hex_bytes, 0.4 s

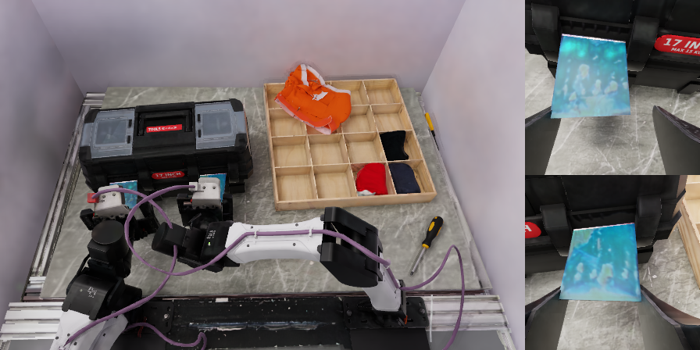R -108 802 416, 0 25 97, 100 0 0, 65. L -296 808 391, -16 27 95, 98 -9 19, 89. Camera 949, 2 85 52, 100 -2 0

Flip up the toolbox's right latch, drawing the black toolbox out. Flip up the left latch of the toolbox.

80480480780080080063B90F81079C7EF7F080500A
